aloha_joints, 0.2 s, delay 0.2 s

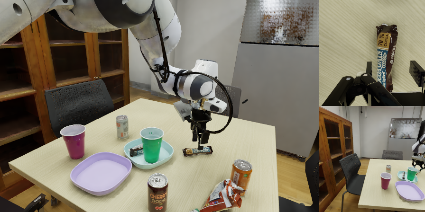R joints -15 55 -5 -81 5 136 34, 684 -230 48, 0 0 -100, 84 54 0, 61. Camera -14 -329 481, 87 34 -36, 38 -93 2
[-0.254, 0.965, -0.094, -1.409, 0.096, 2.372, 0.589, 0.69]

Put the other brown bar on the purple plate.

[-0.259, 1.029, -0.088, -1.380, 0.096, 2.403, 0.590, 0.23]
